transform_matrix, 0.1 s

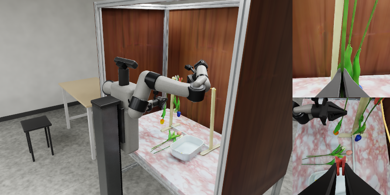R 502 -87 464, 7 67 -73, 100 -8 2, 12. L 537 142 291, 97 -21 10, -21 -98 3, 3. Base. Camera -650 -967 895, 62 71 -34, 75 -66 0
right matrix: 0.049 0.996 0.069 0.502 0.733 -0.083 0.675 -0.087 0.678 0.018 -0.735 0.464; gripper: 0.012
left matrix: -0.091 -0.213 0.973 0.537 0.049 -0.977 -0.209 0.142 0.995 0.029 0.099 0.291; gripper: 0.003
base: 0.000 0.000 0.000

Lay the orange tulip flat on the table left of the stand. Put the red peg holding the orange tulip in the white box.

right matrix: 0.093 0.991 0.095 0.493 0.749 -0.133 0.649 -0.096 0.656 0.011 -0.755 0.430; gripper: 0.000
left matrix: 0.006 -0.127 0.992 0.537 0.016 -0.992 -0.127 0.186 1.000 0.017 -0.004 0.270; gripper: 0.000
